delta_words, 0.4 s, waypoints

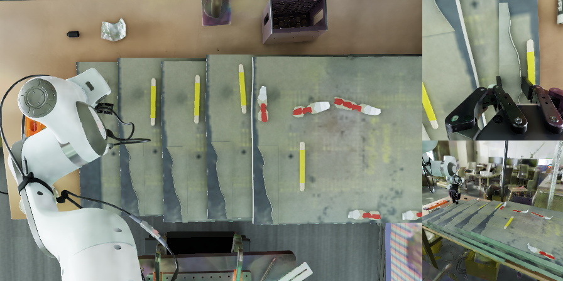R -293 997 25, 0 100 -3, -99 0 16, 38. Camera 1046, 1 100 -6, 100 -1 0

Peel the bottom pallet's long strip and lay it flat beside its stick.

R down 17 away 9 tipaway 1 ccw 1 close 38
